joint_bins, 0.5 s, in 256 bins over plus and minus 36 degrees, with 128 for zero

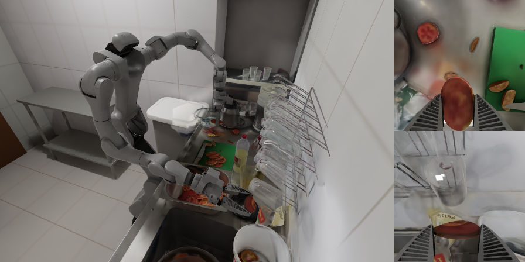R joints -76 -3 9 -102 2 -19 10, 688 -295 208, 98 2 -21, 2 -100 -1, 78. L joints -57 74 156 -104 -142 46 39, 385 383 142, 2 -3 -100, 14 -99 3, 54. Camera 656 -802 878, -28 77 -56, 94 34 0

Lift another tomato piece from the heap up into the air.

149 125 138 155 128 134 120 154 121 111 111 119 176 173 88 111
